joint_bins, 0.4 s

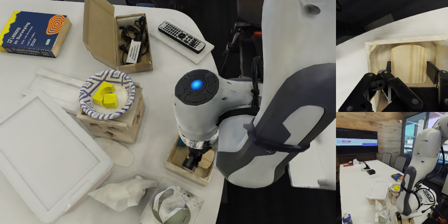R joints 44 42 0 -137 48 172 20, 310 259 44, -14 4 -99, 43 90 -3, 63. Camera 385 441 679, 4 -44 -90, -100 -7 -1

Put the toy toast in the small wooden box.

126 131 130 130 128 130 127 84
